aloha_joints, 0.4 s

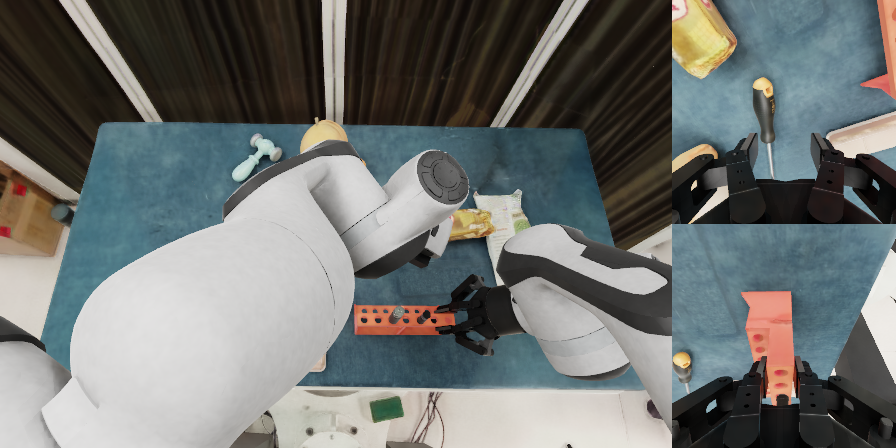R joints 16 -6 -24 -161 50 136 -9, 331 -198 101, -3 57 -82, -100 -5 0, 22. L joints -48 19 12 -124 16 140 16, 471 -51 107, 12 21 -97, -94 35 -4, 48. Camera 194 -9 831, 39 2 -92, 6 -100 0
[-0.837, 0.330, 0.203, -2.162, 0.274, 2.440, 0.279, 0.56, 0.274, -0.107, -0.414, -2.815, 0.876, 2.382, -0.149, 0.25]

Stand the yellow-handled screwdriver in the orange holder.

[-0.897, 0.580, 0.267, -1.936, 0.371, 2.313, 0.178, 0.56, 0.271, -0.104, -0.416, -2.816, 0.870, 2.377, -0.142, 0.00]
